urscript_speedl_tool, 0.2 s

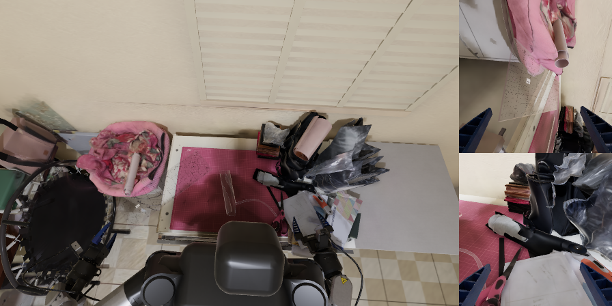R 354 1051 166, -20 28 94, 98 -3 21, 102. L -525 1107 113, 27 34 90, 10 -94 33, 102. Camera 1173, 1 91 42, 100 -1 0

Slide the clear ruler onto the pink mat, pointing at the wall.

speedl(in_tool([0.000, 0.000, 0.000, 0.00, 0.00, 0.00]), a=5) # right
rq_move(0) # right
speedl(in_tool([0.000, -0.055, 0.021, -0.18, 0.11, -0.03]), a=5) # left
rq_move(99) # left
